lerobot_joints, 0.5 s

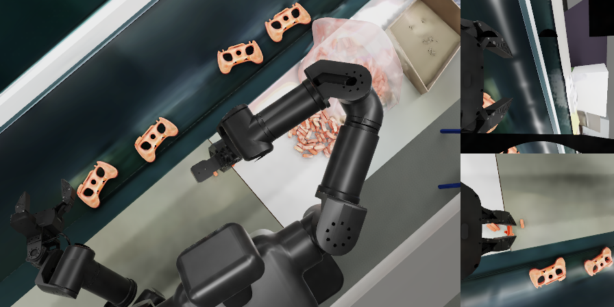R joints -98 -54 113 -141 -79 60 -1, 266 -107 48, 2 23 -97, 100 -1 1, 30. L joints 1 10 23 -132 -28 66 -61, 480 359 111, 78 -17 -60, -23 -97 -3, 108. Camera 211 -120 1350, 4 -2 -100, -54 -84 0
{"right_j1.pos": -98.3, "right_j2.pos": -53.6, "right_j3.pos": 112.7, "right_j4.pos": -140.9, "right_j5.pos": -79.4, "right_j6.pos": 59.9, "right_j7.pos": -1.0, "right_grip.pos": 28, "left_j1.pos": 0.9, "left_j2.pos": 10.4, "left_j3.pos": 22.6, "left_j4.pos": -132.2, "left_j5.pos": -27.8, "left_j6.pos": 66.5, "left_j7.pos": -60.6, "left_grip.pos": 100}

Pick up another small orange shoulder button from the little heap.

{"right_j1.pos": -91.4, "right_j2.pos": -73.0, "right_j3.pos": 122.5, "right_j4.pos": -141.0, "right_j5.pos": -46.7, "right_j6.pos": 28.9, "right_j7.pos": 20.4, "right_grip.pos": 22, "left_j1.pos": 0.9, "left_j2.pos": 10.4, "left_j3.pos": 22.6, "left_j4.pos": -132.2, "left_j5.pos": -27.8, "left_j6.pos": 66.5, "left_j7.pos": -60.6, "left_grip.pos": 100}
